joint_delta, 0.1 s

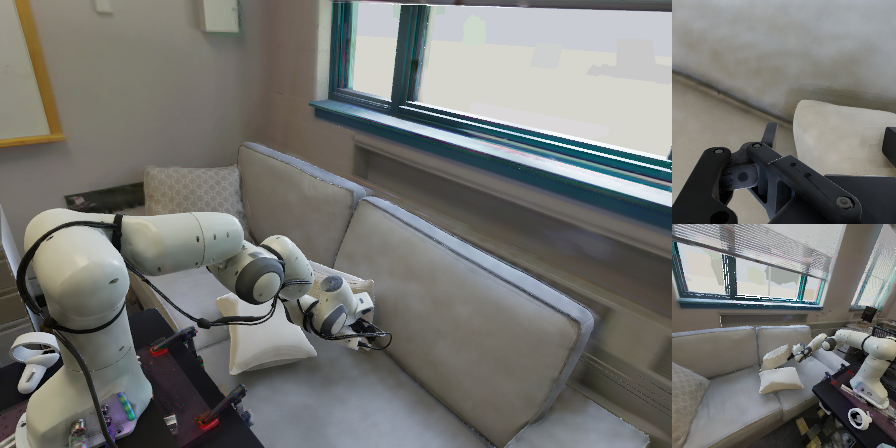R joints 2 100 -1 -50 -9 178 -9, 750 37 65, 44 2 -90, -29 95 -12, 79. Camera -63 -677 1059, 61 65 -45, 74 -67 4

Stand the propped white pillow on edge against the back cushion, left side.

R508454492419503539519499
